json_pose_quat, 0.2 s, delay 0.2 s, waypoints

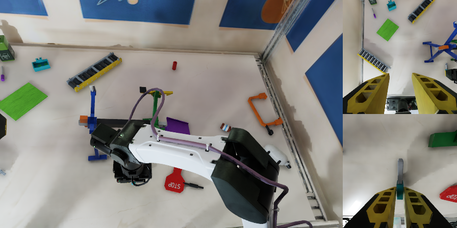R 199 14 18, -4 -1 -100, 0 -100 1, 12. L 253 316 241, 47 0 -88, 0 -100 0, 42. Camera -1 -2 699, 53 -14 -84, -8 -99 12
{"right": {"position": [0.199, 0.014, 0.018], "rotation": [0.003, 1.000, -0.002, -0.020], "gripper": 0.012}, "left": {"position": [0.253, 0.316, 0.241], "rotation": [0.000, 0.970, 0.001, 0.242], "gripper": 0.042}}

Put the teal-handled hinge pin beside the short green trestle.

{"right": {"position": [0.201, 0.017, 0.021], "rotation": [-0.002, 1.000, -0.002, -0.016], "gripper": 0.000}, "left": {"position": [0.254, 0.315, 0.241], "rotation": [-0.001, 0.970, 0.002, 0.242]}}
